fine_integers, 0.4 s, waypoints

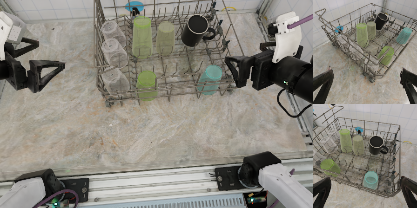R 239 -235 325, 83 31 -46, 34 -94 -2, 96. L 266 219 329, 60 -63 -48, -71 -70 2, 95. Camera -48 -4 686, 44 -4 -90, -8 -100 0
23864,-23469,32528,-24942,-4288,-15106,9556,26593,21856,32929,22186,-9126,12942,9477

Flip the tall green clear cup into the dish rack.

23905,-23457,32492,-24982,-4177,-15122,9580,23788,21579,32619,21211,-9763,13240,9552
